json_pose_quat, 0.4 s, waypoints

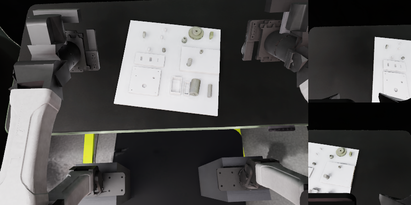R 341 -252 236, 75 0 -66, 1 -100 1, 74. L 332 246 236, 74 -1 -67, -2 -100 -1, 74. Camera -8 54 786, 35 -1 -94, -4 -100 0
{"right": {"position": [0.341, -0.252, 0.236], "rotation": [0.005, 0.911, 0.007, 0.411], "gripper": 0.074}, "left": {"position": [0.332, 0.246, 0.236], "rotation": [0.002, 0.913, -0.011, 0.407], "gripper": 0.074}}

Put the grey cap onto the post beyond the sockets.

{"left": {"position": [0.349, 0.220, 0.221], "rotation": [0.006, 0.917, -0.024, 0.399]}}
